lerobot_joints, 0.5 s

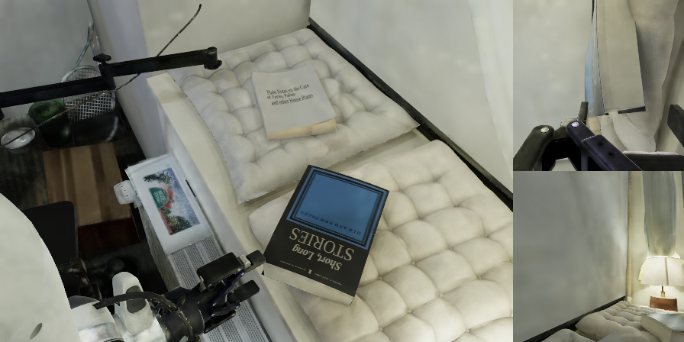R joints -50 35 18 -152 128 102 77, 489 -37 77, 93 33 -15, -15 -5 -99, 74. Camera 385 -372 692, 20 64 -74, 96 -29 0
{"j1.pos": -50.0, "j2.pos": 35.0, "j3.pos": 18.2, "j4.pos": -152.2, "j5.pos": 128.2, "j6.pos": 101.6, "j7.pos": 77.4, "grip.pos": 73}

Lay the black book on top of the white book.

{"j1.pos": -48.1, "j2.pos": 37.7, "j3.pos": 20.0, "j4.pos": -148.2, "j5.pos": 129.8, "j6.pos": 101.5, "j7.pos": 77.1, "grip.pos": 73}
